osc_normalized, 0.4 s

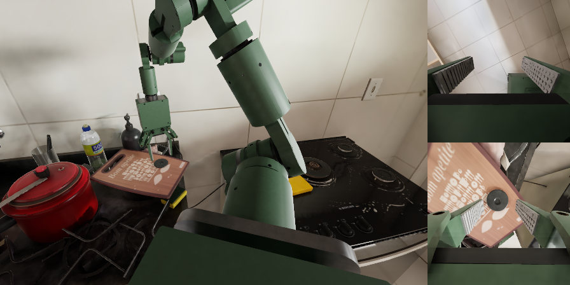R 404 -592 164, 2 -4 -100, -73 -68 1, 61. L 444 436 3, 28 0 -96, 1 -100 1, 85. Base. Head -76 31. Camera 66 -52 595, 21 -82 -53, -97 -25 1

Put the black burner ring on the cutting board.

[-0.379, -0.327, 0.166, -0.001, -0.013, -0.399, -0.46, 0.000, 0.000, 0.000, 0.000, 0.000, 0.000, -1.00, 0.000, 0.000, 0.002, 0.000, 0.000]
